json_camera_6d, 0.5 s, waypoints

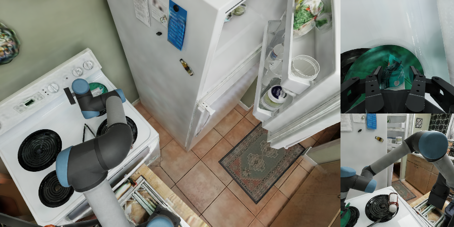R -530 -106 1166, -37 8 93, -40 -91 -8, 47. Camera 1099, 0 -40 -92
{"arm": {"position": [-0.530, -0.106, 1.166], "rotation": [-0.840, 0.399, -0.367, -0.400, -0.913, -0.077], "gripper": 0.047}}

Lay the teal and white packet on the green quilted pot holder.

{"arm": {"position": [-0.525, -0.107, 1.151], "rotation": [-0.840, 0.399, -0.367, -0.400, -0.913, -0.077], "gripper": 0.085}}
